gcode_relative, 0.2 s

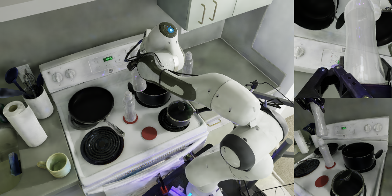R 531 3 383, 54 5 -84, -9 100 0, 65. Camera -173 477 1147, 51 -39 -76, -61 -79 0

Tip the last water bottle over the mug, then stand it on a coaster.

G91 G1 X-5.2 Y29.2 Z3.4 A0.3 B0.2 C3.6 S25.4
